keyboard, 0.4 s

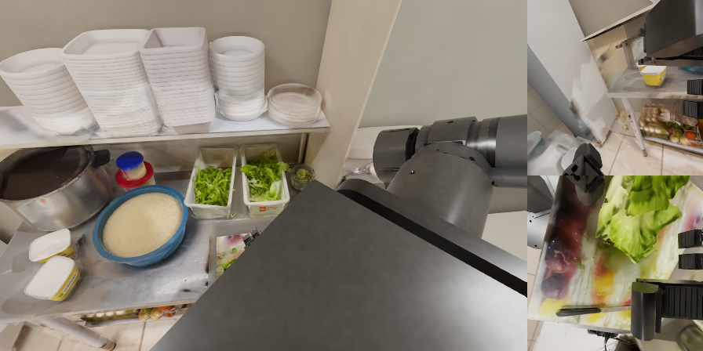R -1 788 343, 7 100 -5, -10 -4 -99, 117, tips -59 -31 151, -98 -163 147, -74 -184 143, -6 -90 64. L -586 700 -76, -83 50 26, 35 11 93, 129, tips -62 47 147, -94 192 126, -74 219 119, -11 105 32. Base. Head -48 48. Camera 893, 1 73 68, 100 -1 0

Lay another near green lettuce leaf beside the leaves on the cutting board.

R> d1 r19 w10 z3
